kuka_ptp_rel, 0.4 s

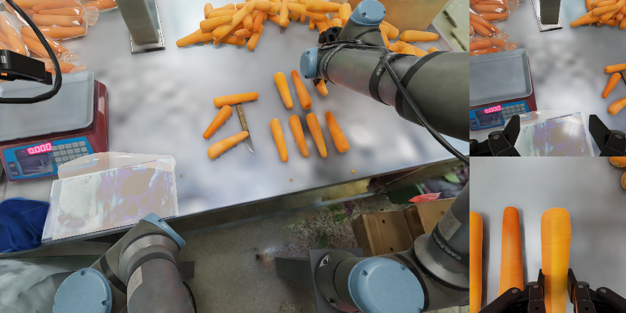R joints -83 -121 -97 -44 91 -3, 677 -350 52, 17 3 -99, 17 -99 0, 30. L joints -46 -54 -110 -85 73 41, 373 364 431, 47 1 -88, 0 -100 -1, 87. Camera 76 1 752, 39 -1 -92, -3 -100 0

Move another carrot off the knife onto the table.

R: PTP_REL {A1 -0.03, A2 -2.15, A3 -0.41, A4 2.03, A5 0.10, A6 -0.03}
R: GRIP(0.0)
L: GRIP(87.2)
